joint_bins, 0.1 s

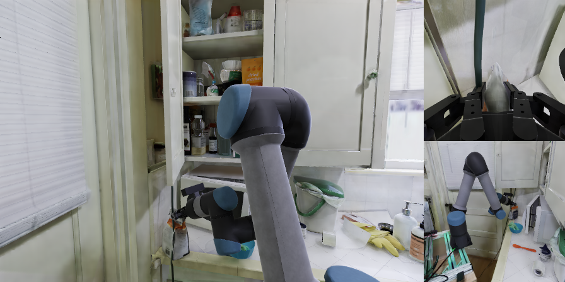R joints -191 -66 135 -219 -67 -13, 593 122 164, 85 23 -47, 27 -96 0, 27. Camera -155 427 539, 84 -53 -10, -53 -85 0

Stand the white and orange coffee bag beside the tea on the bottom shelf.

127 118 128 138 128 128 0
